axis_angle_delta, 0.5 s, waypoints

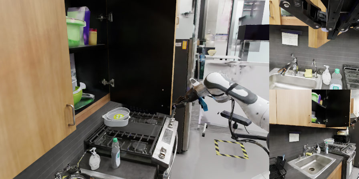R 243 -485 538, 79 16 -59, 20 -98 1, 0. Camera 122 589 956, 30 -91 -28, -95 -31 0

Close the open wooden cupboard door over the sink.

position: 3.5 5.8 -0.4; rotation: 0.10 -0.02 -0.99 4.3
